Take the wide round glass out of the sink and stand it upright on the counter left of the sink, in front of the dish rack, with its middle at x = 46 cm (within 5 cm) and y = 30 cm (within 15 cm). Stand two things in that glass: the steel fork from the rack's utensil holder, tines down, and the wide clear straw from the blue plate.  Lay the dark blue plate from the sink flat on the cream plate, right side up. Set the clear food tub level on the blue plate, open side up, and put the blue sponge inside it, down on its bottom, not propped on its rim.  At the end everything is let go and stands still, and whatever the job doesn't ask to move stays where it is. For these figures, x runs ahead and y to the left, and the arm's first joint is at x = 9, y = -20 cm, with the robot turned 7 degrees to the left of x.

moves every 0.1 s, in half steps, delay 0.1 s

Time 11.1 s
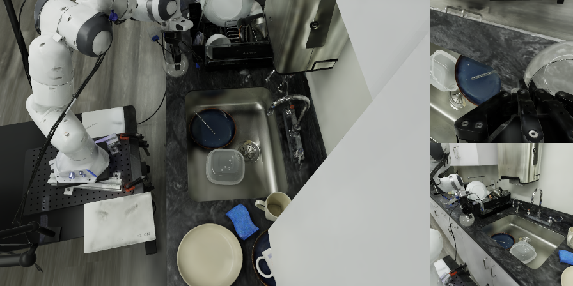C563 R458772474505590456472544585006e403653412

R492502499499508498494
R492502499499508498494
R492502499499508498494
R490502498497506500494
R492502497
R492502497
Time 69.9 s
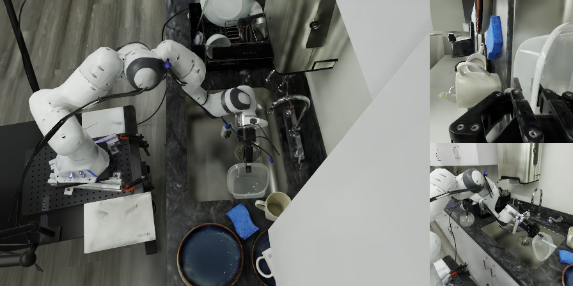C563 R533788357502526403496597525017e439695413

R492468507502494496486
R495474504502494496491
R497478503500494497492
R497482500500494497492
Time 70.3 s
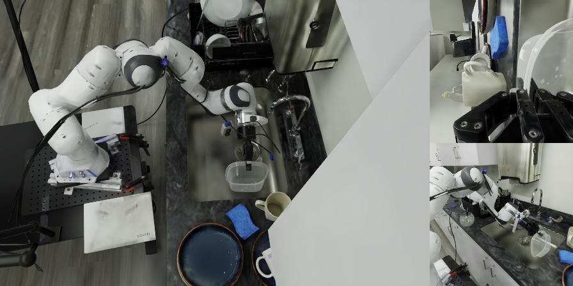C563 R532786358502526403497597526009e438692413

R500482500500494497492
R500482500500494497492
R500484500502496496492
R498490501
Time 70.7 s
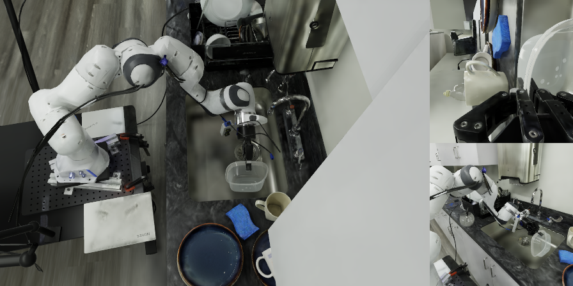C563 R532785358503525403496597525009e437691413

R497496500
hold
hold
R503504500
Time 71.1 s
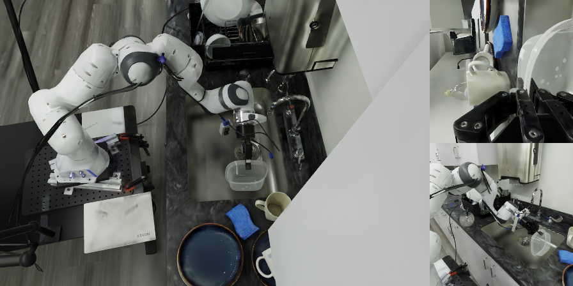C563 R532783358504526404497596526009e436689413

R504502499
R506500500
R506500500
R506502500
R504502502
R504502502
R504502502
R506502500
R506502500
R503502500
hold
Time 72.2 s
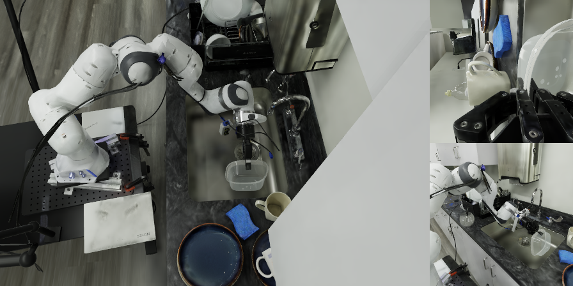C563 R532783358505527404498596526009e436689413

hold
hold
hold
hold
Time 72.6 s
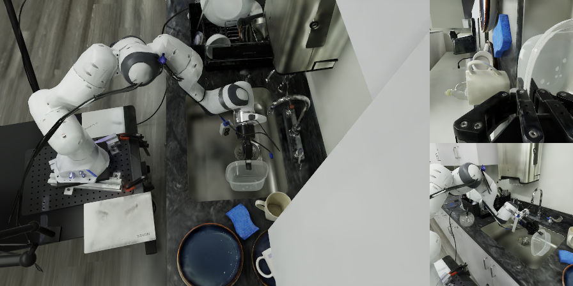C563 R532784358505526404498597526009e436689413

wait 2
R467476492519496497492
R434454486537492494492
R401432481553488491492
R371412480564486491492
